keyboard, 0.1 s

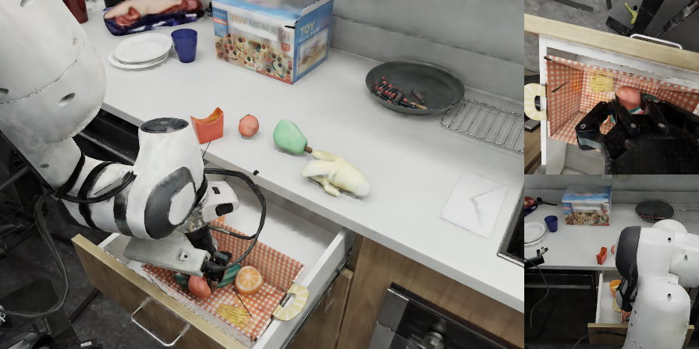R -115 699 479, 7 99 -9, -93 10 34, 42. Camera 811, 0 66 75, 100 0 0

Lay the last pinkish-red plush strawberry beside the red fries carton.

> a1 r24 w6 x40
